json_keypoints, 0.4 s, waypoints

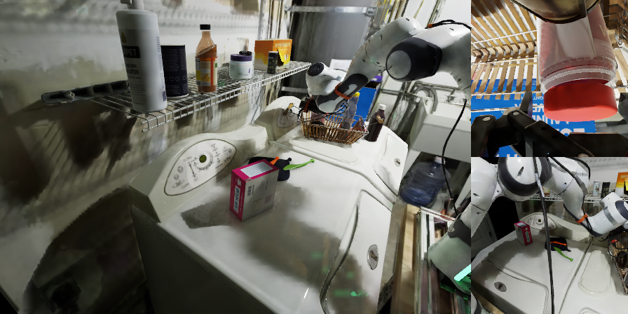R 598 -565 111, 0 -71 -70, 100 -1 0, 84. Camera 289 691 499, 48 -72 -51, -81 -58 6
{"arm": {"points": [597.9, -480.1, 195.9, 545.5, -564.8, 111.1, 649.7, -565.6, 111.6]}}

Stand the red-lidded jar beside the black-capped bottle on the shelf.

{"arm": {"points": [599.8, -479.8, 195.4, 547.8, -564.5, 110.4, 652.0, -564.9, 111.0]}}
